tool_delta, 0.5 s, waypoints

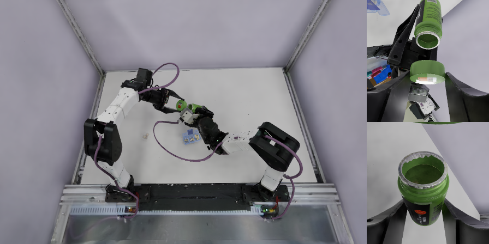R 46 828 534, -33 20 92, 58 -73 36, 49. L -46 738 509, 78 62 10, 34 -55 76, 49. Camera 955, -3 87 50, 100 4 0

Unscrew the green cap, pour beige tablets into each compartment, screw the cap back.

R510522506485504501457 L503514516491501486458
